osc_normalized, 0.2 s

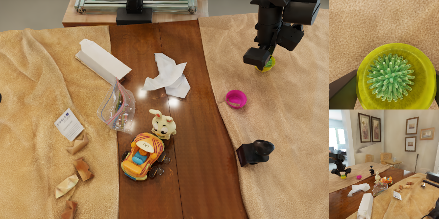R 318 439 46, 20 27 -94, 81 -59 0, 55. Camera 769 127 586, -45 0 -89, -1 100 0

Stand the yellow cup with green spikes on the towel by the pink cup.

[-0.004, 0.000, -0.024, 0.000, 0.000, 0.000, -0.20]
